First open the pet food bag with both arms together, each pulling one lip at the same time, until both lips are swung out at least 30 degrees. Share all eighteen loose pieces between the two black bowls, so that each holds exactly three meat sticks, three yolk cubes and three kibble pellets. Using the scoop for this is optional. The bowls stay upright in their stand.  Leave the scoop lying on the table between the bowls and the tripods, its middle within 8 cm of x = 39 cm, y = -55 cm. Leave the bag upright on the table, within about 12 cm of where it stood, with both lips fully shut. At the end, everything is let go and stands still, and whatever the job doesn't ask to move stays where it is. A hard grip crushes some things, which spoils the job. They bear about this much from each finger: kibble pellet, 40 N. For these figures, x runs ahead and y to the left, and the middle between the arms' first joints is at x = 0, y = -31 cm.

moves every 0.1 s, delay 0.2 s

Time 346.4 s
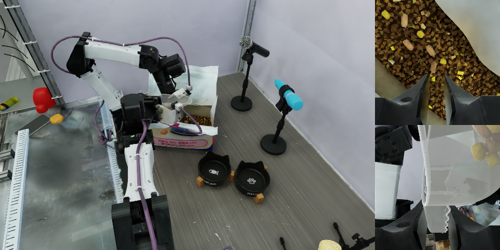C546 R463631407514518597512597480026 L486675431537584460429498430016

L498502499
L499502499
L499501499
hold
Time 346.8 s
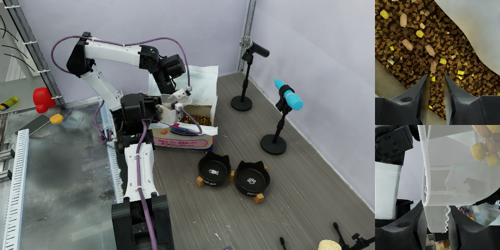C546 R463631407514518597512597480026 L486676431537584460428499431016

hold
hold
hold
hold
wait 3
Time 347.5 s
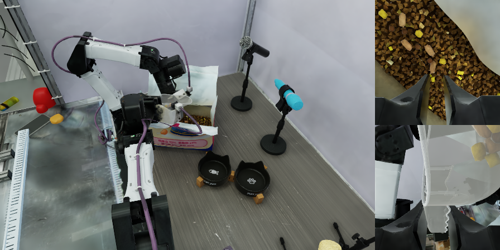C546 R463631407514518597512597480026 L485676431536584460428498431016

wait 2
L504510500
L508520501
L509523501
L509520501
L510509501500500496500
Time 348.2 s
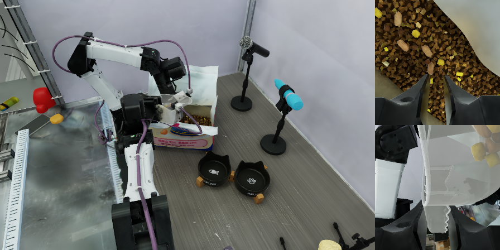C546 R463631407514518597512597480026 L485680430534585459428495431016

L509505501500500495500
L507506502500499496500
L506506502501499497500
L506506502
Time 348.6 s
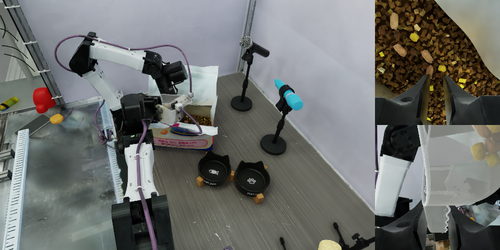C546 R463631407514518597512597480026 L486682430534584458428495431016

L505506502
L505507503
L504507503
L504506503501499499484
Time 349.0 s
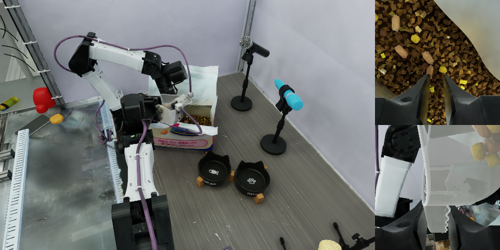C546 R463631407514518597512597480026 L486682430535584458427496431016

L503506503501499500484
L501507503501499500491
L499506503
L499500502
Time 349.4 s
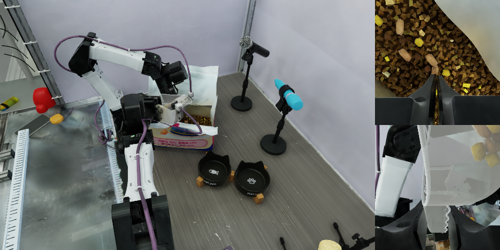C546 R463631407514518597512597480026 L488682430537583458427498431000

L499494502
L498480502
L499467503
L499467502
L500473502
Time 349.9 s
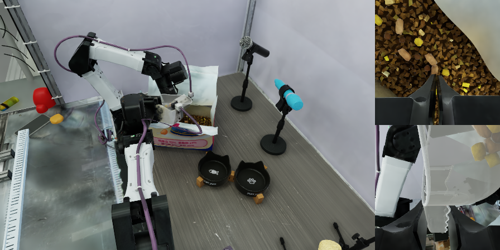C546 R463631407514518597512597480026 L487682430536583458427497431000

L497486502
L496491503
L499490502
L501489502
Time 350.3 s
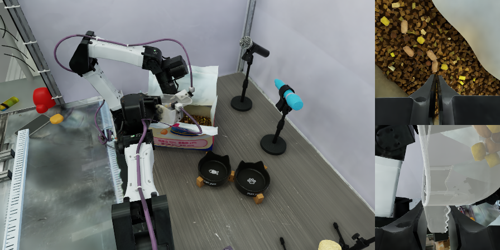C546 R463631407514518597512597480026 L487677430535584458427496431000

L502489502
L503491502
L501495502
L500498501
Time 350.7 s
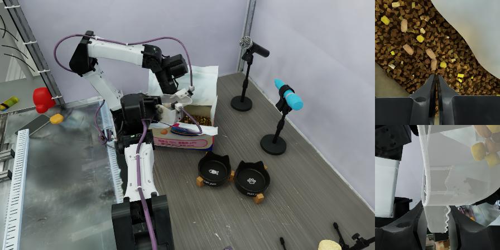C546 R463631407514518597512597480026 L487675430535584458427496431000

hold
hold
hold
hold
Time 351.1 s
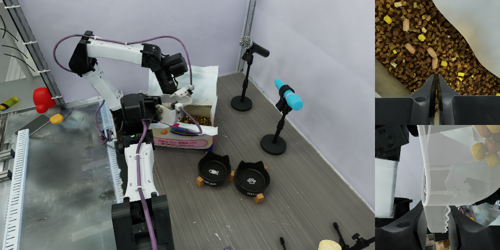C546 R463631407514518597512597480026 L487674430536584459428497431000

L514501495500500500514
L524502491500500500509
L532504490500500500508
L526505490
L523504492499499499506
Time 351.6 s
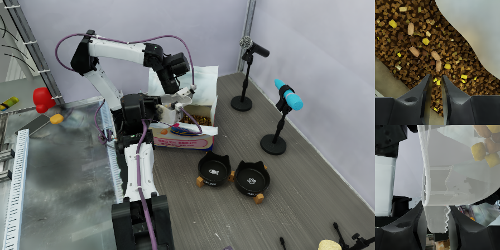C546 R463631407514518597512597480026 L490674430535584459427497432010

L521502492499498499507
L522502491499499499506
L520504491
L517504493
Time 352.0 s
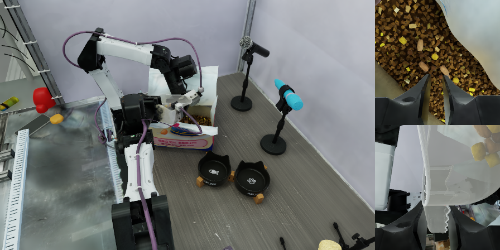C546 R463631407514518597512597480026 L496675428535584459427497432014

L515503494
L515502494
L514503493
L513503493
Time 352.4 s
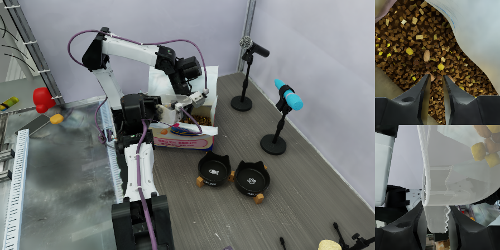C546 R463631407514518597512597480026 L500675427535584459427497432015

L510503494
L508503495
L506502495
L505503496
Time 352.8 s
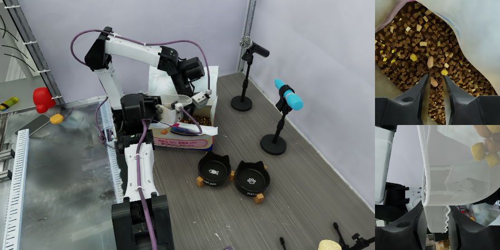C546 R463631407514518597512597480026 L502675426535584459427498432015

L505503496
L505503496
L504503496
L503501497
L502500499
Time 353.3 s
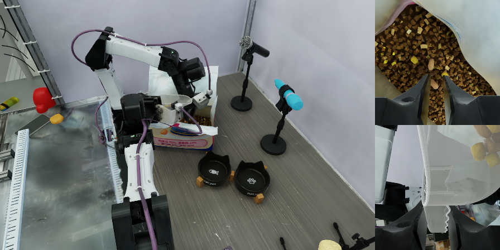C546 R463631407514518597512597480026 L503676425535584459427497432015

hold
hold
hold
hold
